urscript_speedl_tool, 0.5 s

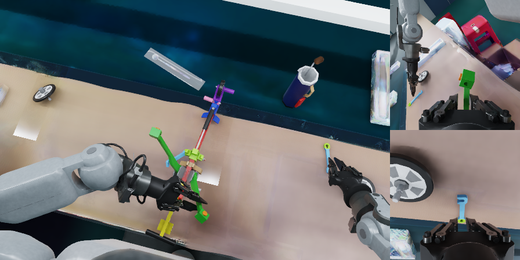R 428 1027 217, 0 71 70, -100 0 1, 18. L 17 890 68, 81 52 -26, -54 51 -67, 22. Camera 1060, 0 96 29, 100 0 0

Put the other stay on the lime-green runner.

speedl(in_tool([-0.002, 0.004, 0.058, 0.02, 0.00, -0.01]), a=5) # right
rq_move(255) # right
speedl(in_tool([-0.001, -0.002, -0.002, 0.01, -0.01, 0.01]), a=5) # left
rq_move(255) # left
